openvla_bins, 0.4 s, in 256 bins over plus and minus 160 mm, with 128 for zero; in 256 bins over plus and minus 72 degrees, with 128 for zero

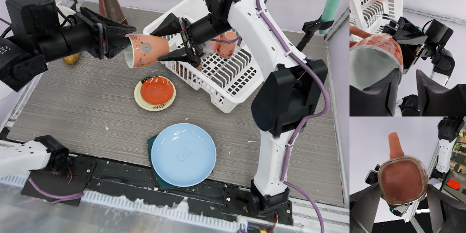R -40 -182 583, -85 32 41, 29 95 -14, 65. L -109 -193 526, 67 -45 59, 19 -67 -72, 26. Camera 715, 1 -44 -90

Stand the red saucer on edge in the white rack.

164 112 141 160 131 121 69 102 139 145 129 120 135 73
